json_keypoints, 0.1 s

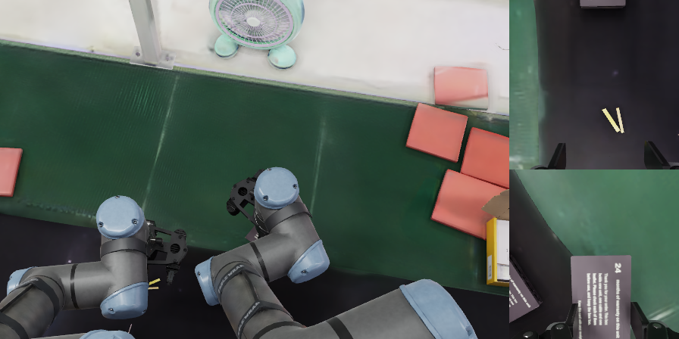R 502 -53 75, 0 0 -100, 88 -47 0, 50. L 397 196 91, 0 0 -100, -100 -2 0, 71. Camera 89 -87 1393, 40 7 -91, 17 -98 0
{"right": {"points": [501.8, -52.1, 195.4, 471.4, -36.0, 75.2, 533.1, -69.2, 75.6]}, "left": {"points": [396.9, 195.7, 211.3, 351.0, 195.0, 91.4, 442.1, 196.6, 91.2]}}

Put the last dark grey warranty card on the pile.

{"right": {"points": [411.6, -41.4, 200.0, 376.9, -39.9, 80.1, 445.6, -43.0, 79.9]}, "left": {"points": [397.4, 196.2, 211.8, 351.8, 195.4, 91.9, 442.5, 197.1, 91.7]}}
